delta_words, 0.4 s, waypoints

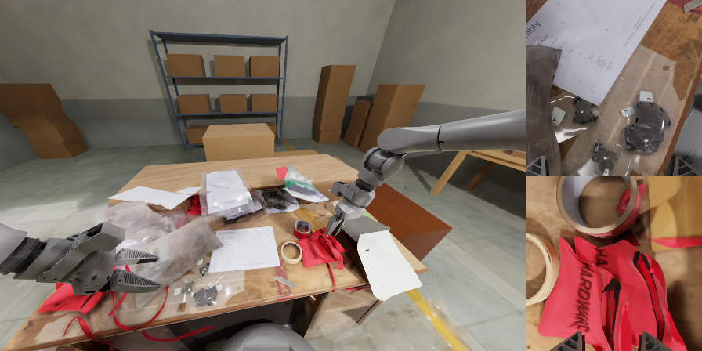R 286 531 416, -22 98 0, 92 20 34, 35. L -322 478 233, 44 85 30, 57 0 -82, 83. Base. Camera 679, 0 52 85, 100 0 0

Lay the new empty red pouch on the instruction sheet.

R right 3 down 28 away 2 tipaway 0 open 1 L right 0 tipaway 0 open 1
